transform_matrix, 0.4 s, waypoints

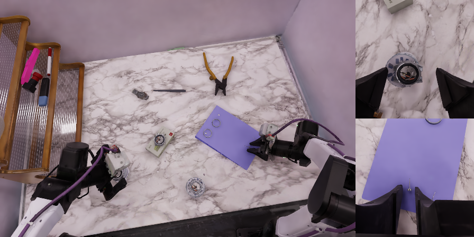R 308 -300 27, 37 80 -47, 91 -41 1, 21. L 226 178 90, 30 -61 -74, -89 -46 2, 84. Camera 74 -24 891, 39 -1 -92, -6 -100 -1
right matrix: 0.183 0.911 0.370 0.308 0.432 -0.413 0.802 -0.300 0.883 0.013 -0.469 0.027; gripper: 0.021
left matrix: 0.350 -0.888 0.298 0.226 -0.649 -0.460 -0.607 0.178 0.676 0.019 -0.737 0.090; gripper: 0.084

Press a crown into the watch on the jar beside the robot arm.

right matrix: 0.183 0.911 0.371 0.308 0.432 -0.413 0.802 -0.300 0.883 0.014 -0.469 0.027; gripper: 0.020
left matrix: 0.190 -0.897 0.398 0.229 -0.379 -0.441 -0.814 0.176 0.906 0.004 -0.424 0.100; gripper: 0.085
